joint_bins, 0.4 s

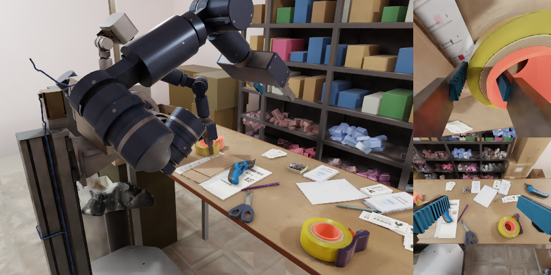R joints 131 51 83 104 -41 63 3, 262 -494 415, 79 1 -61, 1 -100 0, 92. L joints -33 117 63 -50 14 -61 -24, 451 9 30, 16 -4 -99, 31 95 1, 35. Camera -358 -980 579, 58 73 -35, 78 -62 0

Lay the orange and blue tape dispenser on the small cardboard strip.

128 128 128 128 128 128 128 254 128 128 128 127 128 129 127 0
